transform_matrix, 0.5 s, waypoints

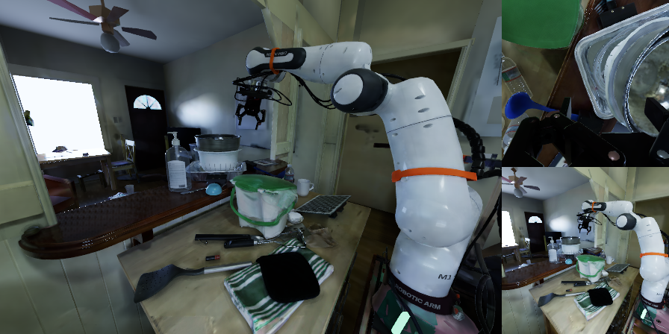R 695 -114 281, 19 9 -98, 88 42 21, 88. Camera 89 545 325, 64 -72 -27, -75 -66 2
matrix: -0.430 0.882 0.195 0.695 0.903 0.421 0.090 -0.114 -0.003 0.214 -0.977 0.281; gripper: 0.088

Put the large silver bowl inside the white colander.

matrix: -0.426 0.885 0.188 0.696 0.905 0.417 0.090 -0.113 0.001 0.209 -0.978 0.281
